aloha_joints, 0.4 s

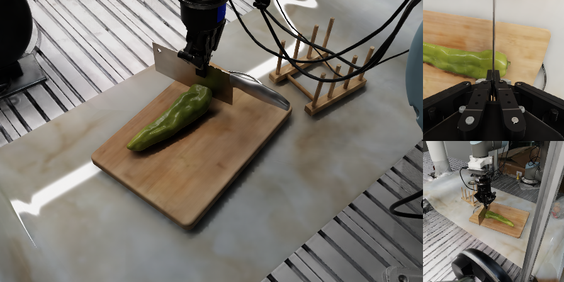R joints -11 -71 85 -102 -89 -30, 617 -5 98, -1 3 -100, 34 -94 -3, 3. Camera 136 399 712, 45 -40 -80, -65 -76 1
[-0.189, -1.243, 1.490, -1.774, -1.559, -0.516, 0.04]

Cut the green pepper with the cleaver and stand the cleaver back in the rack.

[-0.190, -1.240, 1.507, -1.791, -1.559, -0.515, 0.00]
